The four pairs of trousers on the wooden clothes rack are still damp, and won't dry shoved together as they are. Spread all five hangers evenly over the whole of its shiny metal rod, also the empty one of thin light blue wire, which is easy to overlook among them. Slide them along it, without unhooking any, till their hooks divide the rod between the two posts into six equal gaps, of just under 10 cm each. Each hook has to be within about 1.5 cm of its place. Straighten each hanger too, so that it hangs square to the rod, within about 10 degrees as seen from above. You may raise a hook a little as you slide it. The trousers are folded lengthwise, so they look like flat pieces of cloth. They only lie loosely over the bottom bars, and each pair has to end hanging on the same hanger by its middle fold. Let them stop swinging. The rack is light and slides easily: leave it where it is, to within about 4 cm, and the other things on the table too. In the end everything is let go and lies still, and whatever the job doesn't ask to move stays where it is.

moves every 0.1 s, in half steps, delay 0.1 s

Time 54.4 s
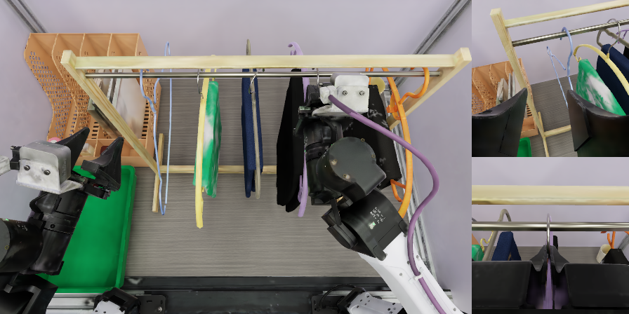C568 R529612327500495600600499500004 L444607301524494597597510477049

hold
hold
hold
hold
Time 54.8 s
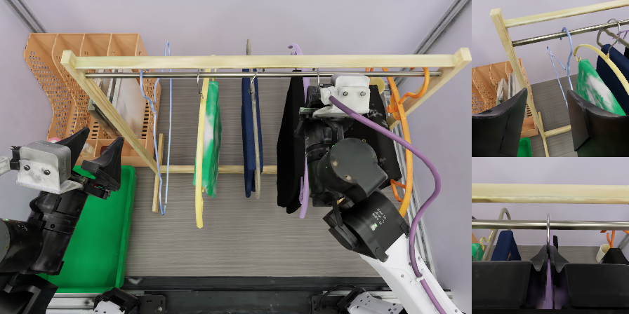C568 R529612326500495600600499500004 L444607301524494597597510477049

hold
R501502501500502500527
R501502501500502500527
R501500501500502500524
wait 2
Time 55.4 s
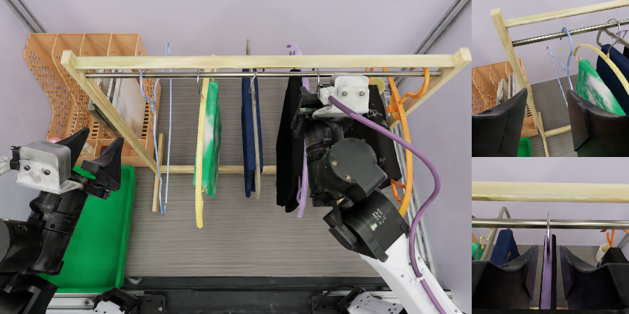C568 R530612326500496600600498500030 L444607301524494597597510477049

hold
hold
R500494489501500501524
R500492477501500501524
